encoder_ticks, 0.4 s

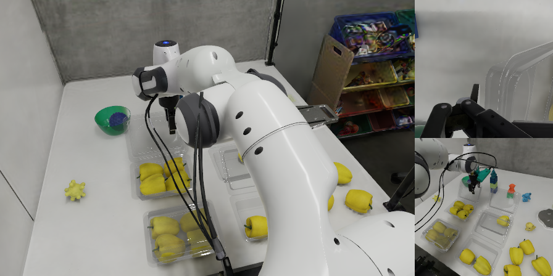R joints 9 69 -2 -52 4 124 -82, 792 120 135, 6 3 -100, -100 1 -6, 87. Camera -112 214 860, 73 -19 -66, -26 -97 0
2154,2834,2026,1456,2090,3464,1114,87

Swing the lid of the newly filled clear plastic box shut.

2166,2796,2018,1420,2085,3428,1128,88
